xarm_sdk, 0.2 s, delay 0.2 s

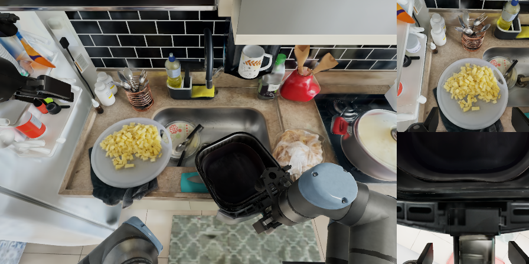R 187 -180 107, -2 3 -100, 49 -87 -4, 88. L 375 354 423, 47 -3 -88, -1 -100 3, 87. Camera 79 27 756, 53 2 -84, 2 -100 -1
right.set_servo_cartesian([187.1, -180.2, 107.4, -177.9, 0.0, 29.2])
right.set_gripper_position(850)
left.set_servo_cartesian([374.9, 354.1, 423.1, 177.8, -28.0, 0.5])
left.set_gripper_position(848)

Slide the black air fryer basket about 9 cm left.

right.set_servo_cartesian([186.9, -180.4, 104.6, -178.0, 0.1, 29.3])
